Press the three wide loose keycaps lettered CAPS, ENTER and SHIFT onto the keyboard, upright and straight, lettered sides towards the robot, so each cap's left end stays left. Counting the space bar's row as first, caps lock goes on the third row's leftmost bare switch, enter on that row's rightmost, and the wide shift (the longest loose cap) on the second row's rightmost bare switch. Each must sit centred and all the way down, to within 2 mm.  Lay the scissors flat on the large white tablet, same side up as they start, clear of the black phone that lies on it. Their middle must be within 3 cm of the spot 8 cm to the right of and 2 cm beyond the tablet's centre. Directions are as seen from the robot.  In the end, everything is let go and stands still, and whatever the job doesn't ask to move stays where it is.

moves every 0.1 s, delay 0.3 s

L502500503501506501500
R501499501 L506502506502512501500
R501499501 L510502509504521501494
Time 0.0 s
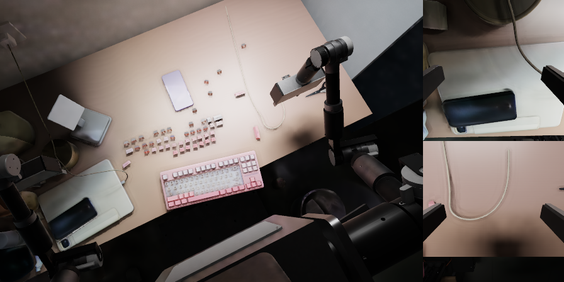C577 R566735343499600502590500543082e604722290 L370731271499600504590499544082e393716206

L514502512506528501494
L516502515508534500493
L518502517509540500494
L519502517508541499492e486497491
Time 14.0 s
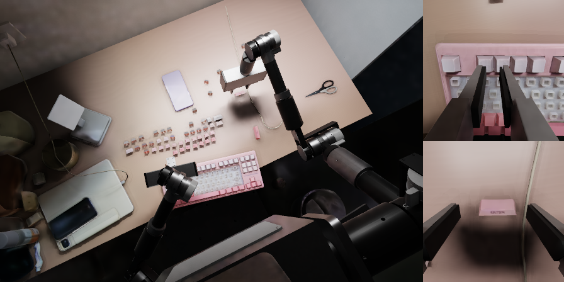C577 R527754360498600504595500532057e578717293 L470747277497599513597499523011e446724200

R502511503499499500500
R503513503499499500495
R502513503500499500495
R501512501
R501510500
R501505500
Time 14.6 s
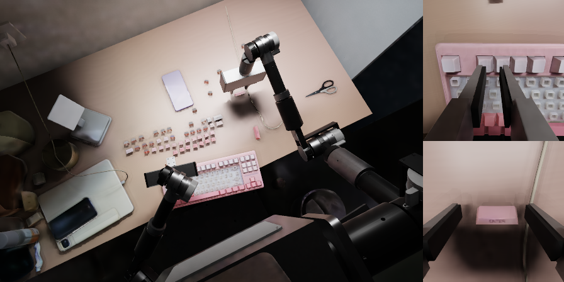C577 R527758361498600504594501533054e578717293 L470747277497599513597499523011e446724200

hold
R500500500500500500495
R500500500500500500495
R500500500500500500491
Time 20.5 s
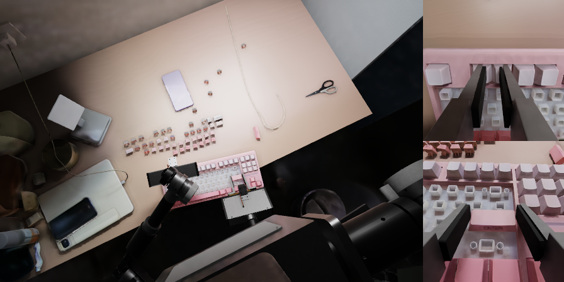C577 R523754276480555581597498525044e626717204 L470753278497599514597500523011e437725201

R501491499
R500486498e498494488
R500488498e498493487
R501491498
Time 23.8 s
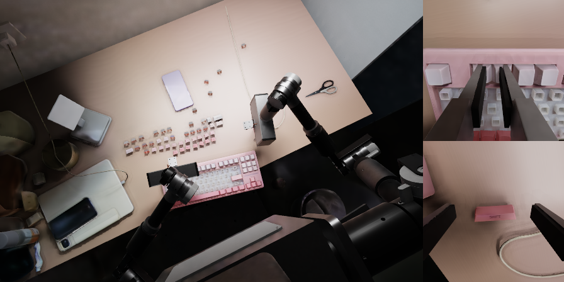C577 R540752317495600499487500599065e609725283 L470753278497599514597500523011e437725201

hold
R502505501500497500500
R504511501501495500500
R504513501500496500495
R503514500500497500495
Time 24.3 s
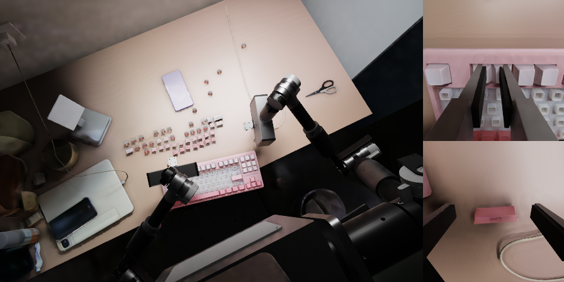C577 R540754318495600499486500599065e610726282 L470753278497599514597500523011e437725201

R501512500
R501510499
R500505500
hold
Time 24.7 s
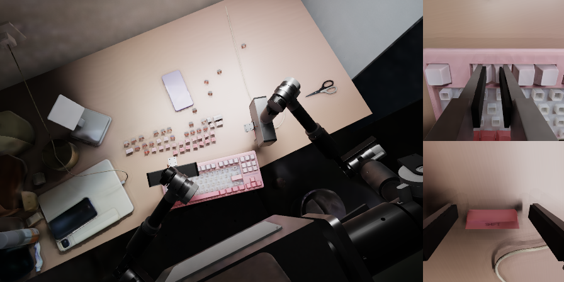C577 R541760318495600500481499598061e614726281 L470753278497599514597500523011e437725201

R500500500500499500495
R500500500500499500495
R500500500500500499491
R500500500500500500495
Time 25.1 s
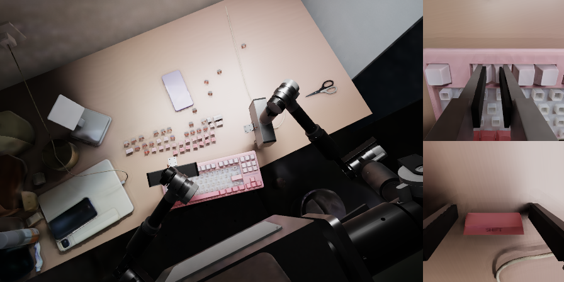C577 R541761318495600499480500598060e614726280 L470753278497599514597500523011e437725201

R500500500500500500491
R501500500500500500495
R499500500500500500491
R500500500500500499495
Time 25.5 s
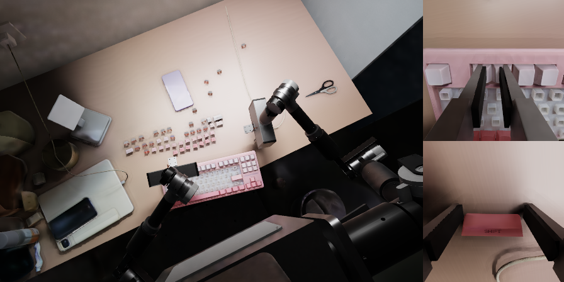C577 R542761318496600499480500598050e614726280 L470753278497599514597500523011e437725201

R500500500500500500491
R500500500500500500495
R500500500500500500495
R500492500500500500495
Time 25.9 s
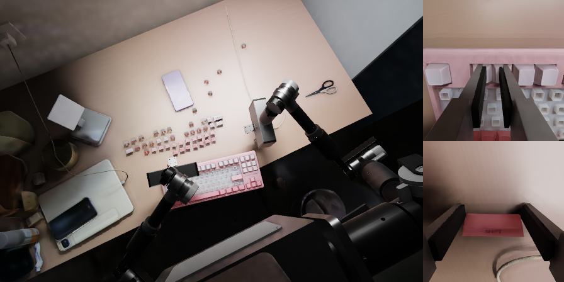C577 R542761318496600499480500598048e614726280 L470753278497599514597500523011e437725201

R501484500500500500505
R496477501500504502500
R491473501499508503500
R478480500500518508500
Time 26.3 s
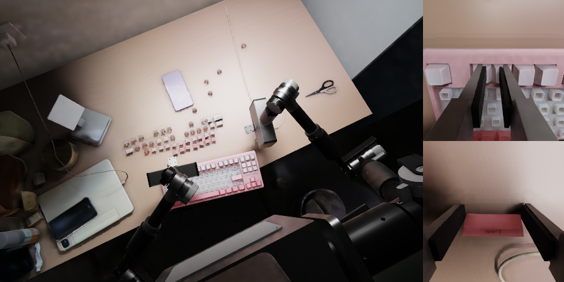C577 R543759317497600499480500598048e613726280 L470753278497599514597500523011e437725201

R467488500501528513500
R460497496502535516500
R454502495504541518500
R456504491508541519500
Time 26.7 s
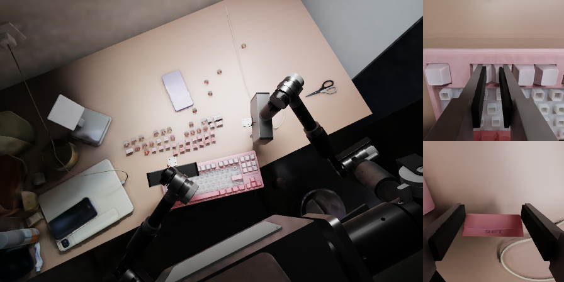C577 R535750318487599501502499600048e607727278 L470753278497599514597500523011e437725201

R458504487511541518500
R470501478515537517500
R479497473519533517500
R493493463521526514500
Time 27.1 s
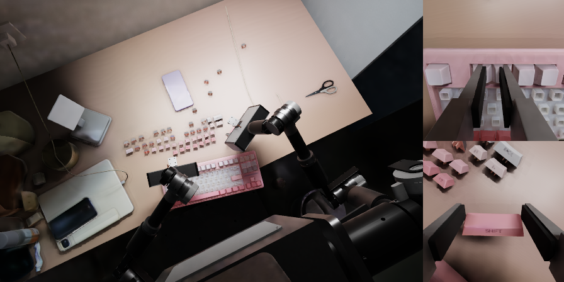C577 R517750319468591528562498578048e600730252 L470753278497599514597500523011e437725201

R503488455522520511500
R512489448517514507500
R519491443512510503500
R520498447505506501500
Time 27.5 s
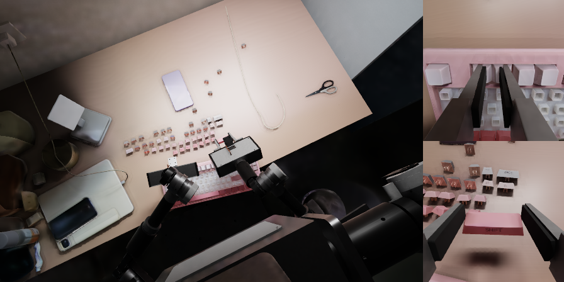C577 R511746308472566570592499538048e605725216 L470753278497599514597500523011e437725201

R519505450499502499500
R516508463498501499500
R510512470
R506510479
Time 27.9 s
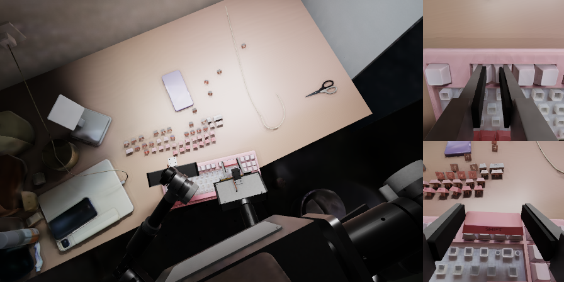C577 R518743286479553582597499525048e616714195 L470753278497599514597500523011e437725201

R503509486
R502505494
hold
hold
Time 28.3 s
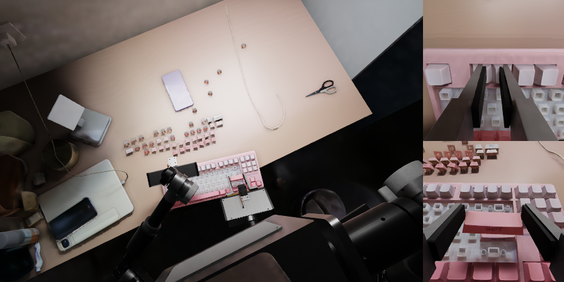C577 R522746275480555581597499524048e623710190 L470753278497599514597500523011e437725201

hold
R500502498499500499500
R500504496
R500504496
R501505496500499499500
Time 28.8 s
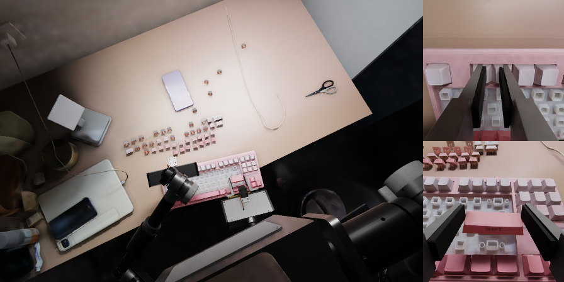C577 R523748274480555581597499524048e624709190 L470753278497599514597500523011e437725201

R501505496
R500504496500499498500
R500502497e499496495
Re500496495
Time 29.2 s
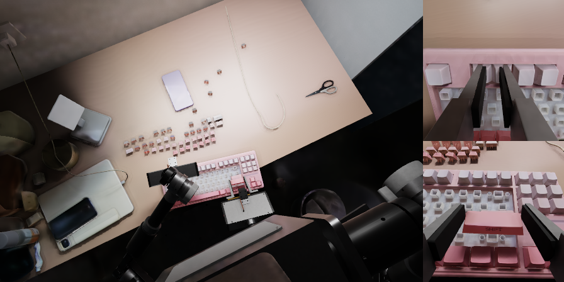C577 R523749272481556581597498525048e624709190 L470753278497599514597500523011e437725201

hold
hold
hold
R500501501
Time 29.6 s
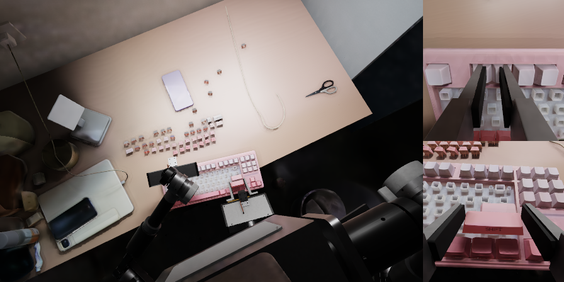C577 R523750271480556580597496526048e624708189 L470753278497599514597500523011e437725201

R501501503501499501500
R501500502
hold
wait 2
R500504501
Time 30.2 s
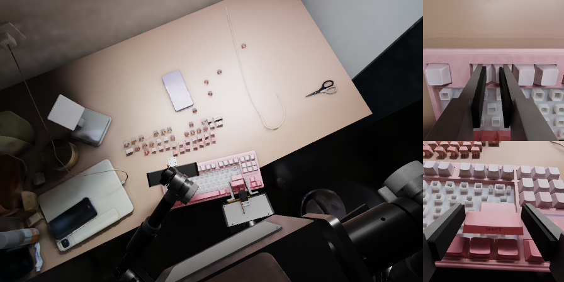C577 R523751271479555581596497527048e625708189 L470753278497599514597500523011e437725201

R500507501
R500508501
R499508501500501500500
R499507501
R500507501
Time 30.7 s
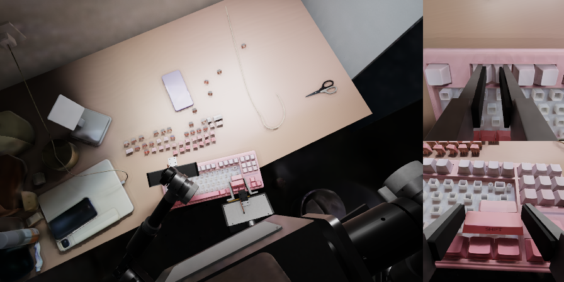C577 R523752271479555581596497527048e625708190 L470753278497599514597500523011e437725201

R500504500
hold
hold
hold
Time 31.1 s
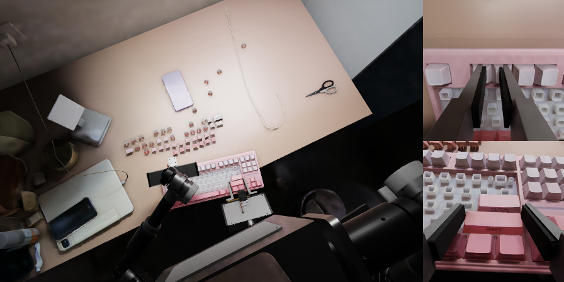C577 R523755272480555581596496526048e625709190 L470753278497599514597500523011e437725201

R500500500499501501514
R500499500499501501511
R501497500
R501496500
R500492499
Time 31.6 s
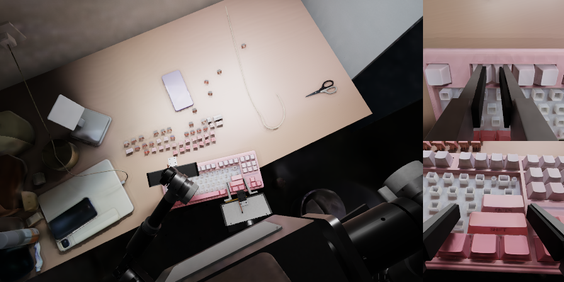C577 R522755271479555581596498526059e624709190 L470753278497599514597500523011e437725201

R500487498
R501488498
R500491499
R500496499
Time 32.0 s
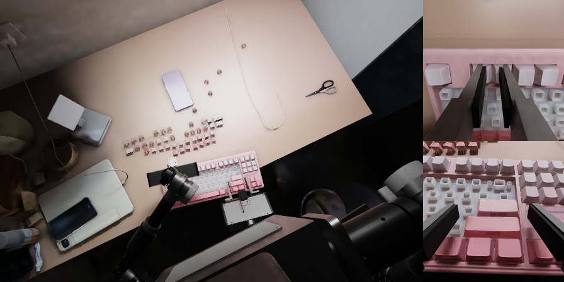C577 R523752272480556581597497525059e624709190 L470753278497599514597500523011e437725201

Re499496496
Re499497496
hold
hold
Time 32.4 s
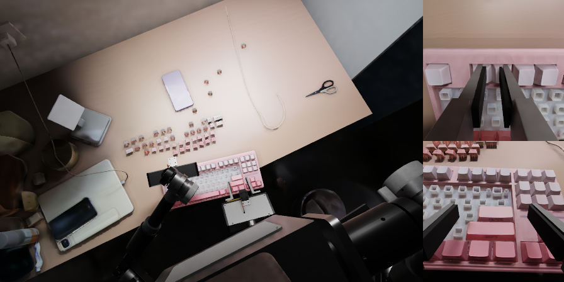C577 R523749271480556581597497526059e624708188 L470753278497599514597500523011e437725201

hold
R499495506 L500492500
R498489512 L500484500
R506487524502505500500 L489475499
R515487534503509500500 L479469498500499500500
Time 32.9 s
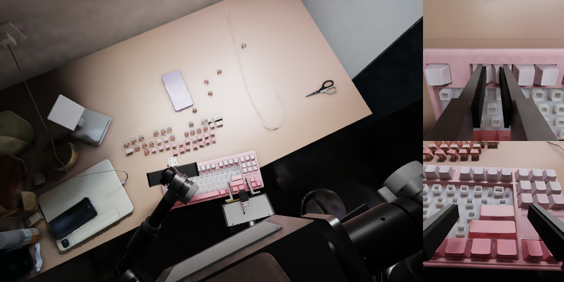C577 R523749271480556581597497526059e624707188 L470753278497599514597500523011e437725201

R526490540502513501495 L464471498499497499500
R535494544502517501495 L452475497499497499500e473497510
R539497543501518501500 L446480496499496499500e465498508
R540498542500519501500 L443483495499496499500
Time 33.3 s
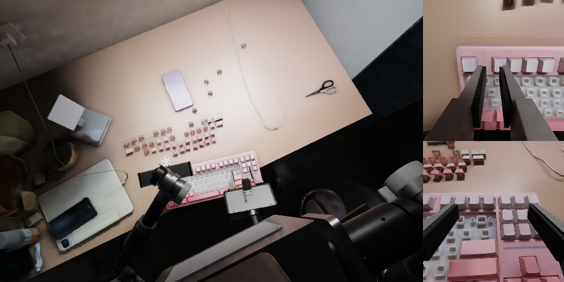C577 R528744283488554583599496516058e620709188 L464743276497599513597500523011e435724205

R541498541500519500495 L443485495499496500500
R541498540500519501495e480517522 L443487496499496500500
R542498540500520501500e481520529 L442489496499496499500
R542496542501519501500 L442490496499496499500
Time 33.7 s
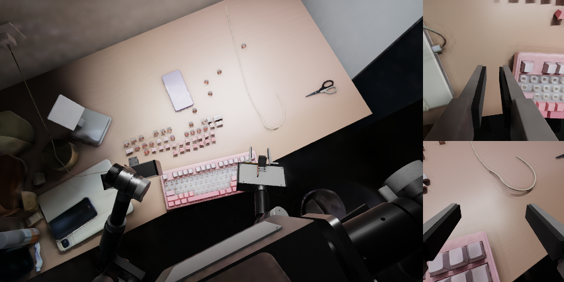C577 R545743302511553584599497488054e612712192 L441734274498599511596499528011e425723207

R542498541500519501495 L446494495498495498500
R542498540500520501495 L444496497499495499500
R542497540500520501500e482520549 L441499499499495499500
R542497540500519501500e488521558 L440501499499495499500
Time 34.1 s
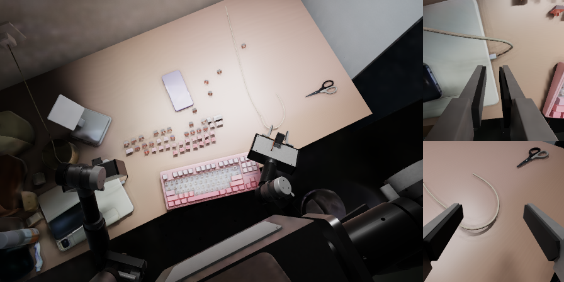C577 R564742319535554577591498459051e602719203 L416730272498600508594499533011e424722208

R542496543501519500500 L443502500499496500500e461493498
R542499541500520501500 L446504500499496500500e464492498
R542501541500519501500 L455504500499496500500
R542502540501519501500e495506562 L464503500499497500500
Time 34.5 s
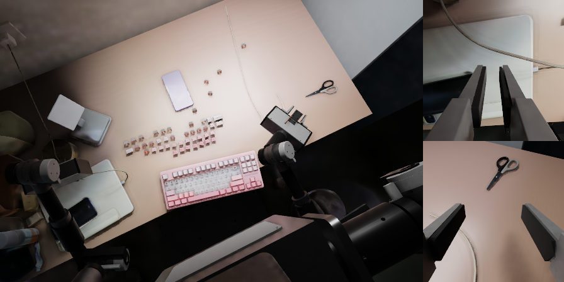C577 R582742336556555562575498434048e593726222 L391730271499600506592498539011e411720209

R538508536501518501500e501504558 L475502500
R535511535501516501500 L484501500
R523519522500510501500 L493500500
R513524512500505500500
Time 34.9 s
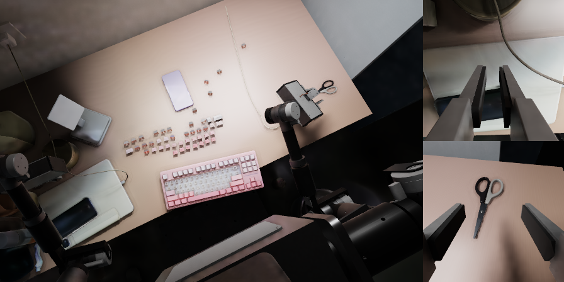C577 R601744353571556543553499415048e587729244 L373732271500600505590498543011e400717208

R506520505 Le506500504
R501514501 Le507500504
R500507500
R501502500
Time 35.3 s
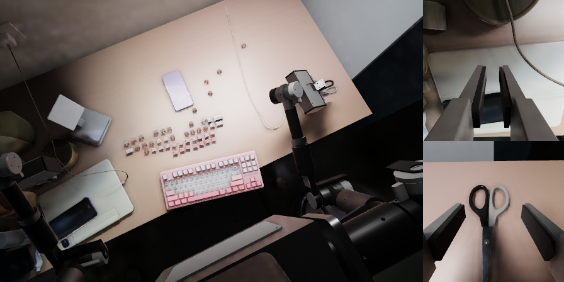C577 R609754361576556533541499409048e587729256 L370732271499600505590499543010e398716208

hold
hold
hold
hold
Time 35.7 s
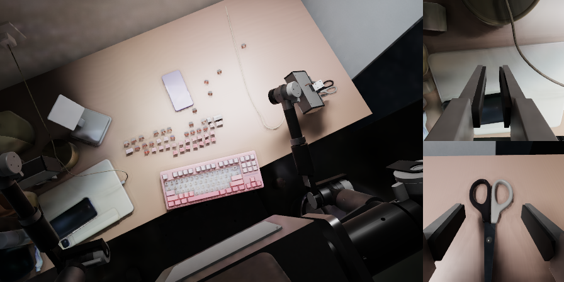C577 R609755362576556533541500409048e587729256 L370732271499600505590499543010e399716209

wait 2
R502504502500501500494
R505508504500501500494
R505511504500501500490
R504512503500501500491
R502510502500500500495
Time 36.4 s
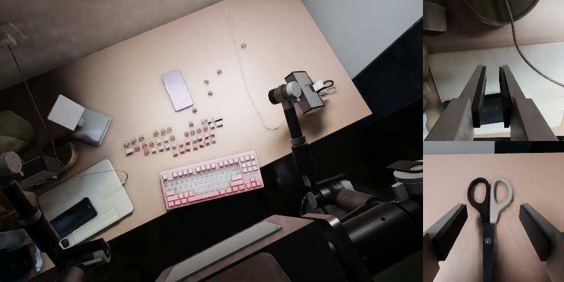C577 R610756362576556533540500408044e587729257 L370732271499600505590499543010e399716209

R501507500
R501504499
hold
R500501500500501500494
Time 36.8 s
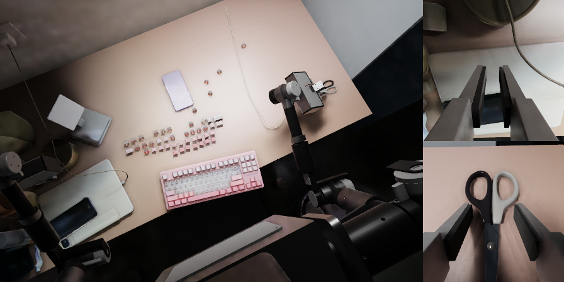C577 R611760363576556532539500408035e588729257 L370732271499600505590499543010e399716209

R500501500500501500494
R502501500500501500487
R500500500500500501487
R502501500500501501487
R501500500500501500489
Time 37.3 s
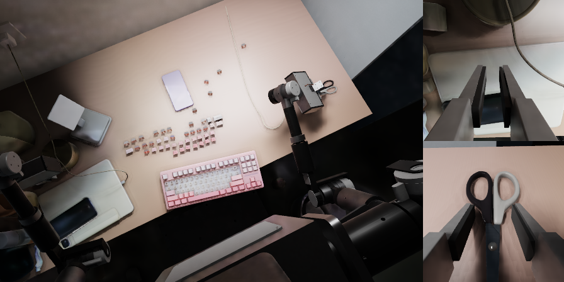C577 R611760363577556532539500408027e588729258 L370732271499600505590499543010e399716209

R500501500500500500490
R500501500500500500494
R500500500500500500494
R499492500500500500494
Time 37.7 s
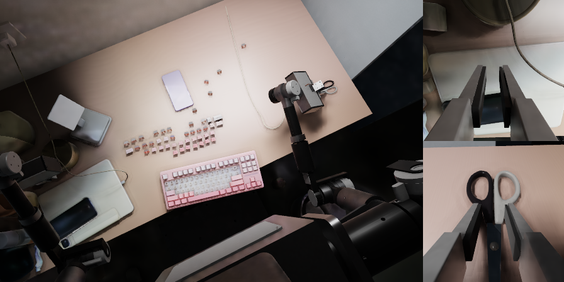C577 R611760363576556532539500408019e588729258 L370732271499600505590499543010e399716209

R499484500500500500504
R492477495500497500500
R485472491501494500500
R471477483501489500500
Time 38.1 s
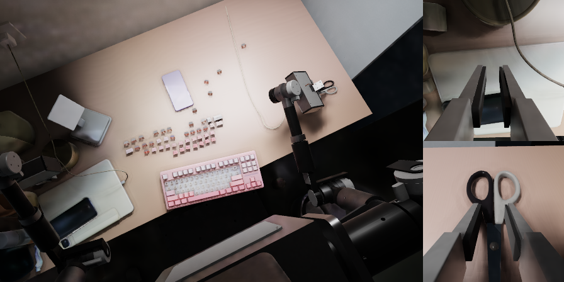C577 R611759363576556531539499408019e588729257 L370732271499600505590499543010e399716209

R459484476500485500500
R452490471499484500500
R450493469500483500500
R449496469500482500500e516500468
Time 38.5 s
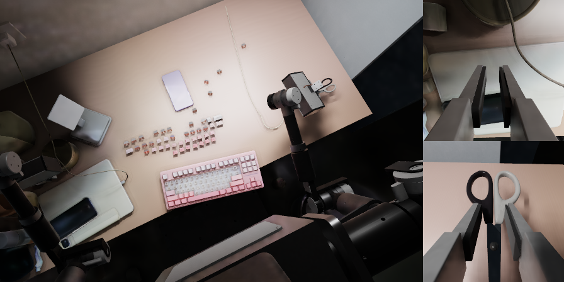C577 R600747356571556543552500415019e588729249 L370732271499600505590499543010e399716209

R449498468499481500500e519500474
R450498470500481500500
R450499469500482500500
R450499468500482499500
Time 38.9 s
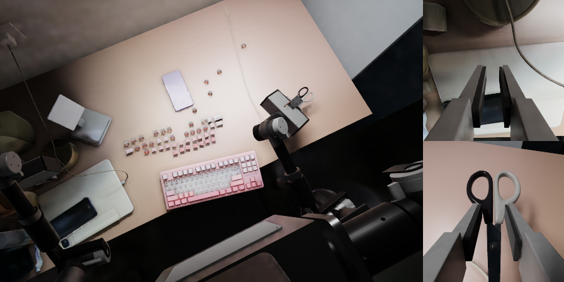C577 R580745345558556559571500429019e590729235 L370732271499600505590499543010e399716209

R449499468500482499500e513498486
R449500469499482500500e513499492
R449499470500481500500
R450499469500482500500
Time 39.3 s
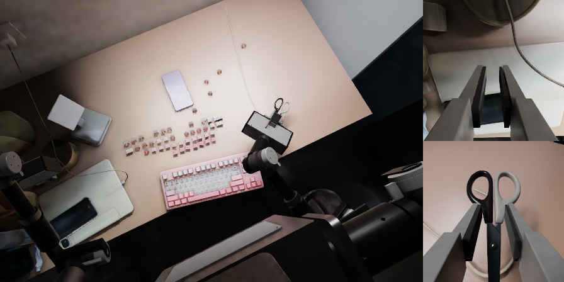C577 R558744331540555573588500452019e595728225 L370732271499600505590499543010e399716209

R449500468500482500500
R449500469500482500500
R450500469500482499500e503502503
R450500469500482500500e502503507
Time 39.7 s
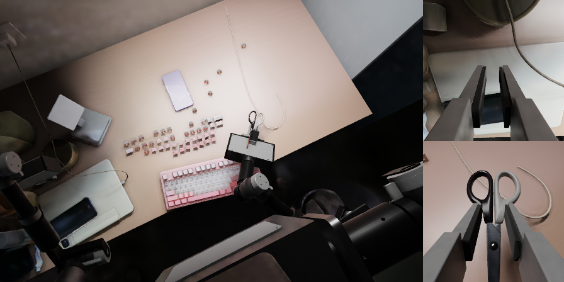C577 R533743317515555582598501481019e599727221 L370732271499600505590499543010e399716209

R448499469500481500500
R449499469501482500500
R450499469501482500500
R450499469500482500500
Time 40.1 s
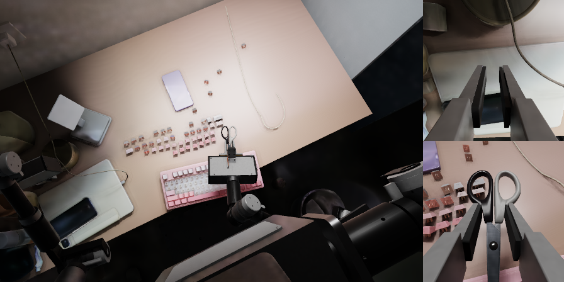C577 R514743304495555583600500506019e600727221 L370732271499600505590499543010e399716209

R449499470500482500500e488503511
R449499469500482500500e486503513
R449498470501483500500
R449498470500483500500
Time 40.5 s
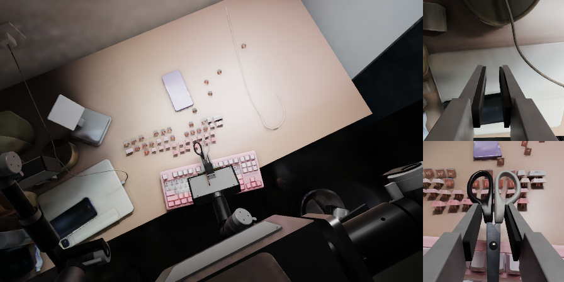C577 R488743288469555578593500537019e596728223 L370732271499600505590499543010e399716209

R449498470500482500500
R449498471500483500500
R448498472500483500500
R447498474500483500500
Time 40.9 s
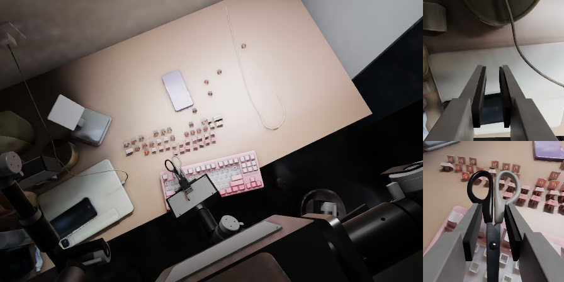C577 R469743276452555568582500558019e590728227 L370732271499600505590499543010e399716209

R447498476500483500500e472495508
R444500482500483500500e468493511
R443503486500485499500
R443505496500487499500
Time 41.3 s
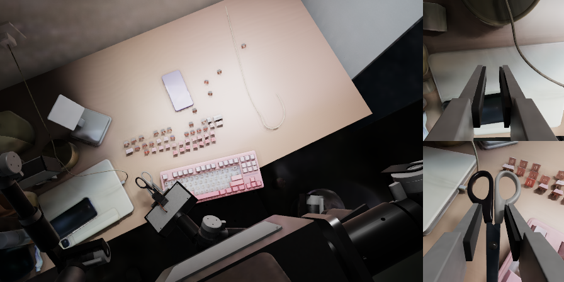C577 R446743263435555552563500578019e579727233 L370732271499600505590499543010e399716209

R442506502500487500500
R451510509501491500500
R460512513501495500500
R470514514
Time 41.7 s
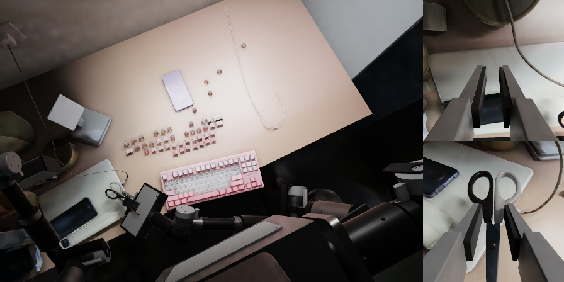C577 R421745258425556535543501590018e564723240 L370732271499600505590499543010e399716209

R478516514
R486513510
R492509509
R497505503
